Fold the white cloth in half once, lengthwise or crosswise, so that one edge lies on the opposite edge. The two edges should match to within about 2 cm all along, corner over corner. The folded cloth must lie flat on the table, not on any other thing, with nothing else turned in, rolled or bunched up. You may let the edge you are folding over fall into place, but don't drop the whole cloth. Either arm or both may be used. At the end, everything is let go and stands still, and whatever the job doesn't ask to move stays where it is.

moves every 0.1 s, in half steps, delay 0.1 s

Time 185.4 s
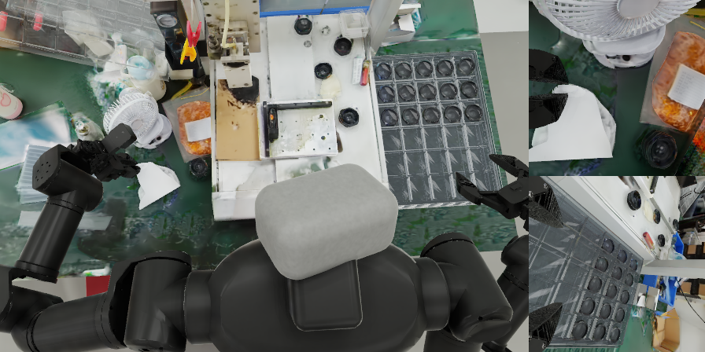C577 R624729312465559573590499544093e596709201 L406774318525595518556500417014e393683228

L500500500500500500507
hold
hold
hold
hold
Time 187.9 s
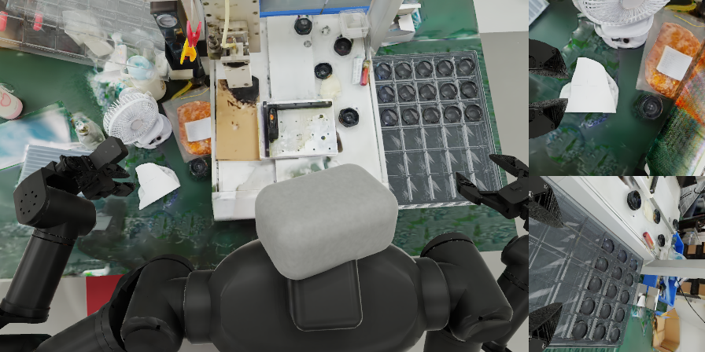C577 R624729312465559573590499544093e596709201 L410753303525595518556501417024e394678210

hold
hold
hold
hold
hold
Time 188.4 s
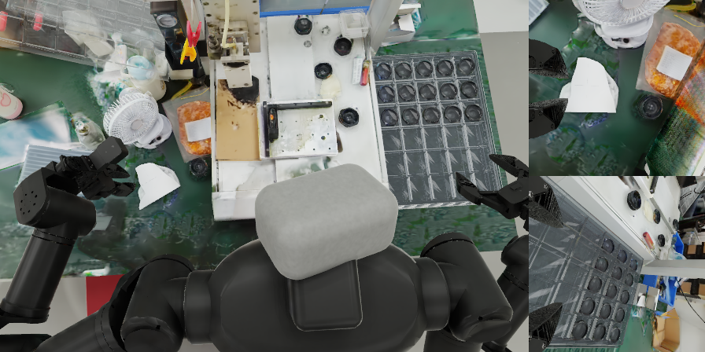C577 R624729312465559573590499544093e596709201 L410753303525595518556501417024e394678210

done
